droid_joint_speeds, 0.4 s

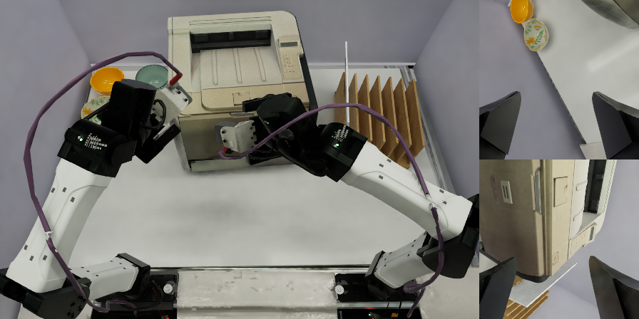R joints 55 85 92 -42 24 -63, 305 -22 322, 74 40 -54, 57 7 82, 82. L joints -26 68 90 -67 -23 30, 274 270 330, 75 7 -66, -45 -67 -59, 82. Camera -167 46 958, 50 0 -87, 0 -100 0

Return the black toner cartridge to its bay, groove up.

done
